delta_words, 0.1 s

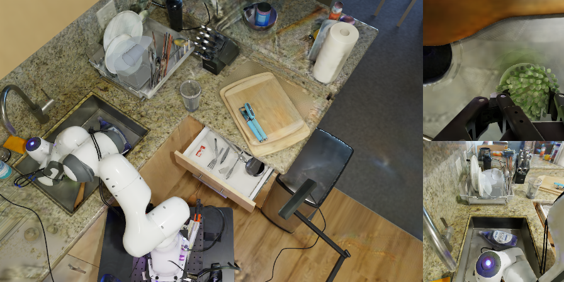R -728 1610 634, 1 100 1, -10 1 -100, 39. Camera 1482, 0 89 45, 100 -1 0

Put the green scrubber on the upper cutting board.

R right 31 up 102 away 6 cw 3 close 39
